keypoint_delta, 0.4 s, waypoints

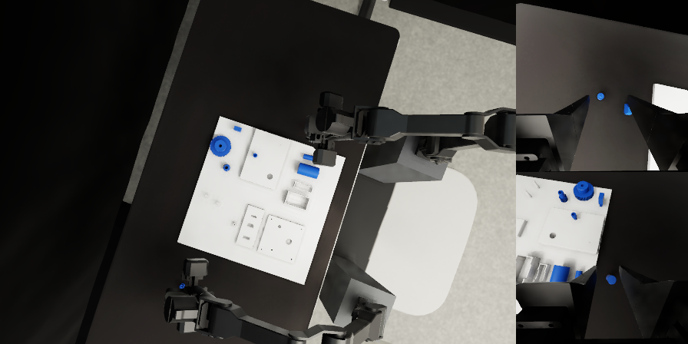R 141 1109 154, -52 85 6, 12 0 99, 33. L -206 1135 -271, -52 85 8, 10 -3 99, 57. Camera 1196, 0 100 4, 100 0 0

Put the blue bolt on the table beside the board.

R368518460505501486491500478 L500500500500500504500500495
